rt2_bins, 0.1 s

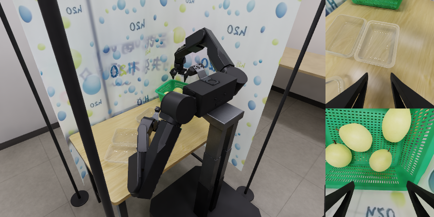R 534 -333 161, 1 0 -100, 94 34 1, 99. L 232 135 106, 33 -63 -70, -89 -46 0, 43. Camera -484 703 864, 63 -53 -56, -65 -76 0

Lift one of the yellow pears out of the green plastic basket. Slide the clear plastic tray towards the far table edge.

0 128 128 128 128 128 128 3 129 135 128 130 129 131 144
